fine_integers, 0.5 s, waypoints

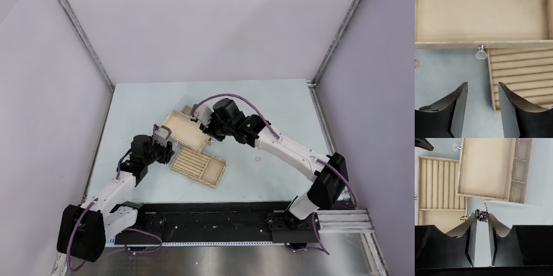R 292 16 234, 45 62 -64, 89 -38 25, 15. L 285 194 106, 73 -44 -52, -52 -85 0, 40. Camera -177 4 972, 51 2 -86, -1 -100 -3
29192,1614,23438,-21098,-15808,-11733,1507,28508,19439,10646,24395,-6831,13628,3955

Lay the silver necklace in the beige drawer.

34220,6787,21638,-21371,-12466,-11775,0,28459,19520,10711,24391,-6833,13627,4010
